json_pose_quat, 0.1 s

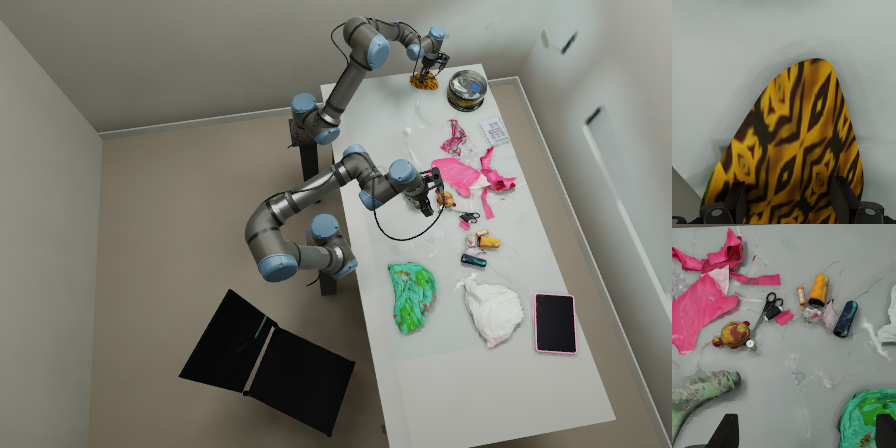R 378 -361 435, 47 2 -88, 1 -100 -1, 88. L 661 529 28, 0 0 -100, -60 -80 0, 61. Camera -65 -995 1866, 6 39 -92, 99 -16 0
{"right": {"position": [0.378, -0.361, 0.435], "rotation": [0.007, -0.970, -0.006, -0.241], "gripper": 0.088}, "left": {"position": [0.661, 0.529, 0.028], "rotation": [0.001, -0.948, 0.317, 0.003], "gripper": 0.061}}

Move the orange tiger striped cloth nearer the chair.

{"left": {"position": [0.661, 0.530, 0.025], "rotation": [0.001, -0.948, 0.318, 0.003], "gripper": 0.060}}
